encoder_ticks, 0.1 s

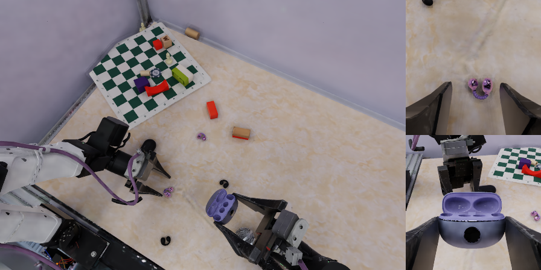R joints 28 83 23 71 -55 8, 230 -22 209, 10 99 11, 99 -10 -1, 65. L joints 0 85 25 -4 68 63, 229 164 52, 15 -93 -34, -99 -16 1, 47. Camera 142 -5 753, 35 19 -92, 49 -87 1
2372,2990,2312,2856,1425,2142,65,2053,3016,2331,1999,2827,2769,47

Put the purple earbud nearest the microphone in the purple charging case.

2372,2990,2312,2856,1425,2142,23,2041,3030,2320,2038,2823,2751,46
